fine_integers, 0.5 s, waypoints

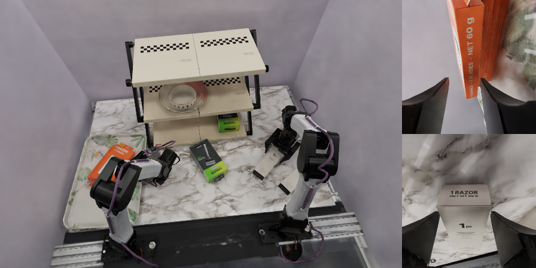R 324 -354 26, 0 1 -100, -76 -65 -1, 73. L 306 324 75, 50 83 -23, -15 -18 -97, 45. Camera -140 20 962, 55 -4 -83, -10 -99 -2
32367,-35439,2623,-28489,13050,66,7306,30636,32430,7511,-17455,5152,-3595,4470

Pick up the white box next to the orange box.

32020,-35213,2293,-28647,12901,296,6564,28306,30813,12408,-18681,5284,-4715,6014
